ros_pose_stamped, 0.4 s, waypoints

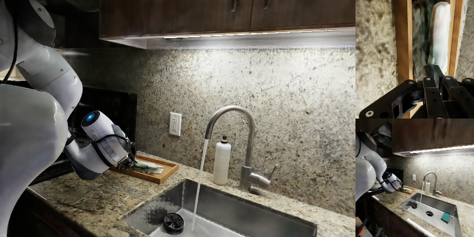R 647 294 61, 73 9 -68, 67 8 74, 8. Camera -62 -329 440, 85 50 -18, 52 -85 8
pose: {position: {x: 0.6474, y: 0.2944, z: 0.0612}, orientation: {x: 0.607, y: 0.686, z: 0.302, w: 0.265}}
gripper: {position: 0.0079}

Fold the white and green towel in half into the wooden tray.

pose: {position: {x: 0.6615, y: 0.2961, z: 0.0566}, orientation: {x: 0.618, y: 0.705, z: 0.260, w: 0.229}}
gripper: {position: 0.0000}
